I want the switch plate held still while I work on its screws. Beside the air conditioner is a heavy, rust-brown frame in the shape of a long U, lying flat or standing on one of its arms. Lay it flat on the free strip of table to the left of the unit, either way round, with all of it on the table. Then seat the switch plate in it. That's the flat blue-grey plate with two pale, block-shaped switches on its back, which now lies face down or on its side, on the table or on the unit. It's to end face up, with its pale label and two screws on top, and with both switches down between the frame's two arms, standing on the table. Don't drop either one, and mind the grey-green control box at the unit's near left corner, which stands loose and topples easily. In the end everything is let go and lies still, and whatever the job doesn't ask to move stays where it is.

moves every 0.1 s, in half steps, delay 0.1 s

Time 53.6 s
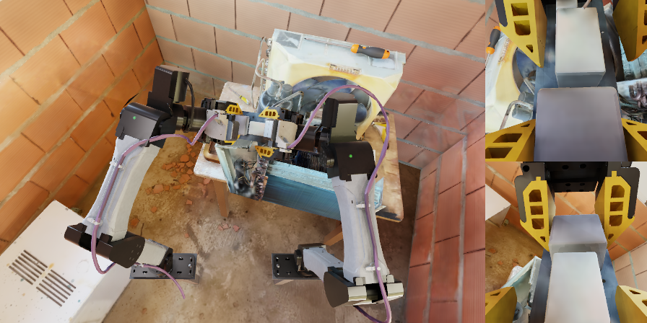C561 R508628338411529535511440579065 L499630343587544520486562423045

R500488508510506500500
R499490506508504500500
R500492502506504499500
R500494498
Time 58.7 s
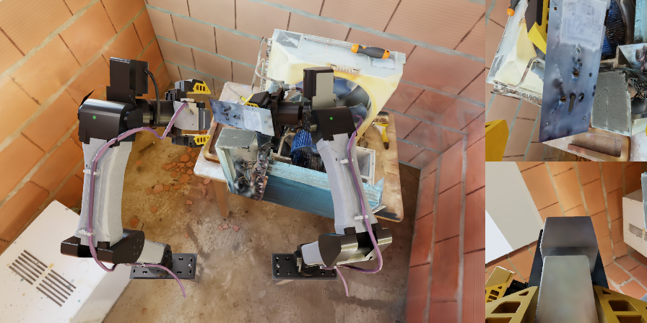C561 R500630354409532527514585449032 L481623346579549537499562421092

R480480504430510526490 L487468497514492499500
R485482499453504518490 L489470494512494499500
R487484497472500512490 L490470494512496499500
R487484497486496509490 L492472492512496499500
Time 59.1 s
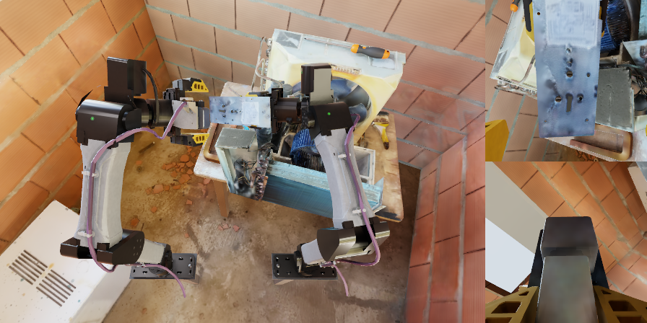C561 R499629355408531525503569427032 L480622347578549539500563422092

R487484497493496508490 L494472491512496497500
R489486496497494507490 L494472491512498497500
R489486496499494504490 L494474491510498498500
R489486498501494504490 L497482495508500498500
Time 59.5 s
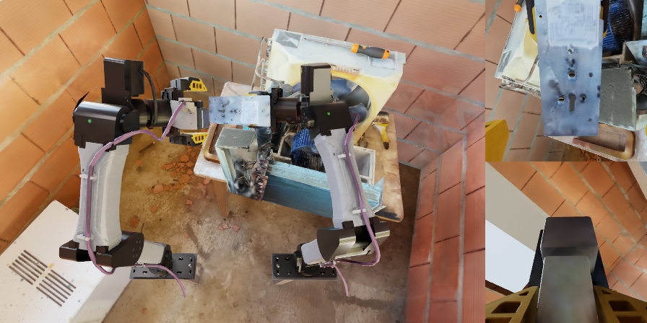C561 R498629355408531524502566425032 L479620346578548541501565424092

R494490499 L500490498
R498496498
hold
hold
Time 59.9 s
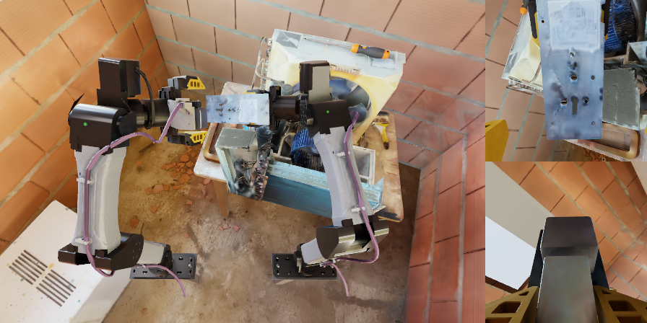C561 R497627354407529522503566425032 L479619345578546543501567425092

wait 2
L517514513
L530528526498502498500
L545542537493502497500
L553548544494500499500
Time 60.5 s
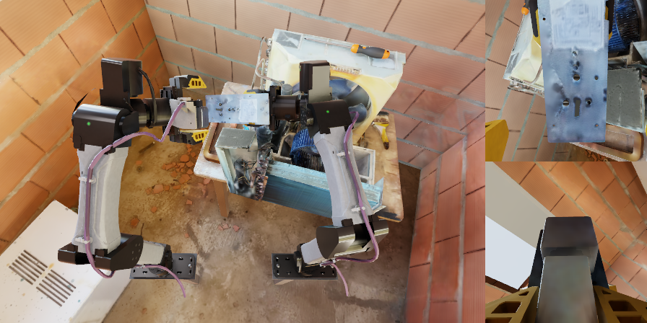C561 R497627355407529522503566425032 L481621348578545542502566425092

L552542542
L548540541
L539532537
L534530534
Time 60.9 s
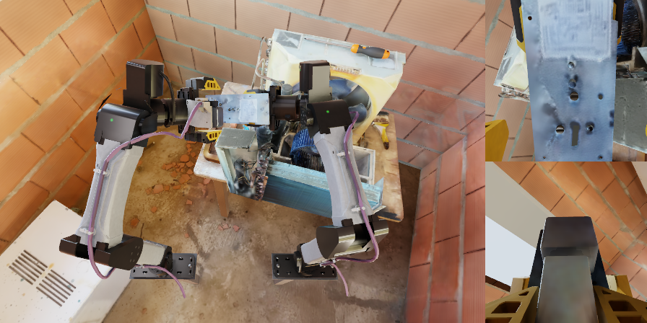C561 R497627355407529522503566425032 L488625352579545541501566425092

L524526527
L519528522494498501500
L514530519492498502500
L512530518493498504500
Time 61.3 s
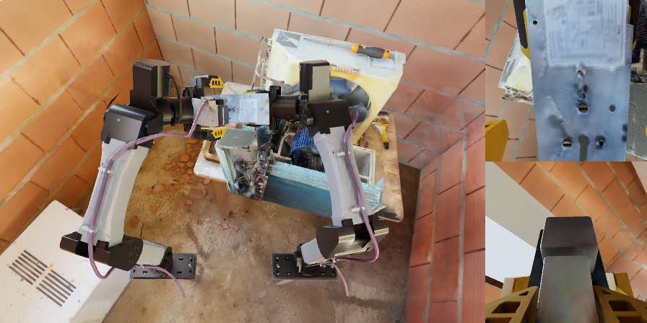C561 R497627355407529522503566425032 L490625353579543543503568426092

L512530516493500504500
L511530514493500504500
L511528512493500504500
L508518508495500503500
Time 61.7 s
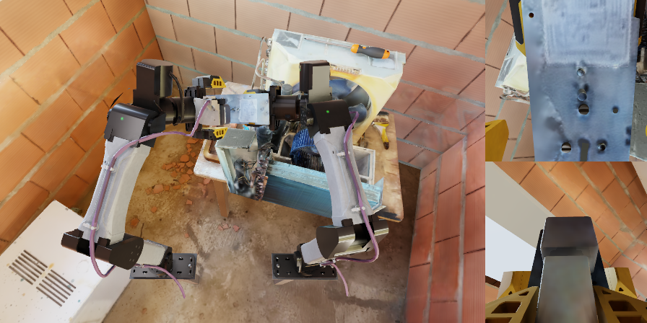C561 R497627355407529522503566425032 L491628355579545542502566425092

L503506503
hold
L499496496
L499496496
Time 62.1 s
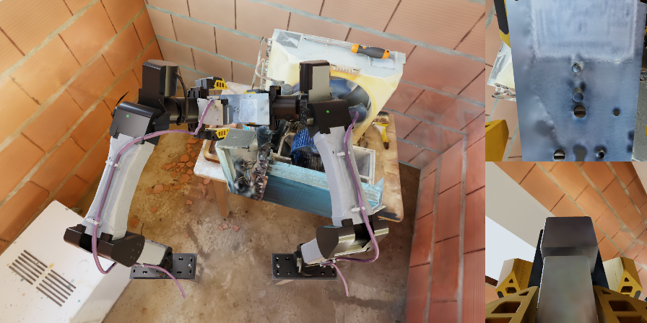C561 R497627355407529522503566425032 L491629355578546542502565424092

L499496496
L500496498
L499496496
L500496498
L500496498
L500496498
L500496498
L500496498
L500496498
L500496498
L500496498
L500496498
L500496498
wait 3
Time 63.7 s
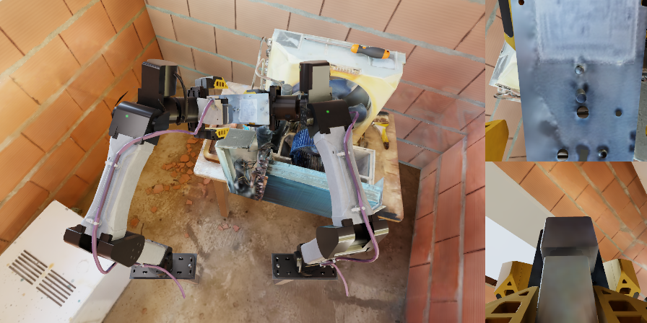C561 R497627355407529522503566425032 L491628355578546542502565424092

hold
L500502498498500500460
L500502498498500500460
L500502498498500500460
